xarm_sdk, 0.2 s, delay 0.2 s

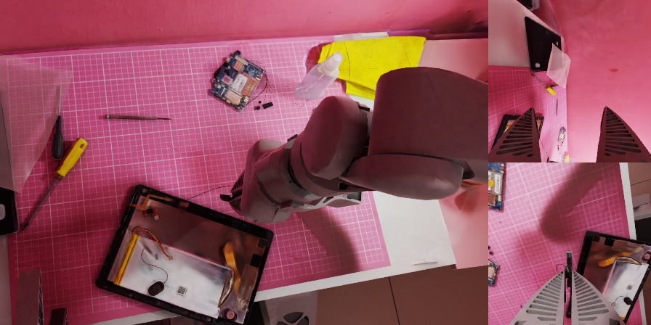R 462 -6 67, 5 15 -99, -96 28 0, 9. L 360 254 180, 93 -2 -36, 36 -1 93, 119. Camera 370 124 739, 21 -21 -96, -16 -97 18
right.set_servo_cartesian([462.5, -5.9, 66.6, -179.8, 9.3, -106.2])
right.set_gripper_position(64)
left.set_servo_cartesian([360.1, 253.9, 180.0, 111.2, -0.1, 89.0])
left.set_gripper_position(843)

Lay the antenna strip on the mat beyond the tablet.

right.set_servo_cartesian([553.8, -75.2, 45.3, -179.8, 9.7, -124.9])
right.set_gripper_position(38)
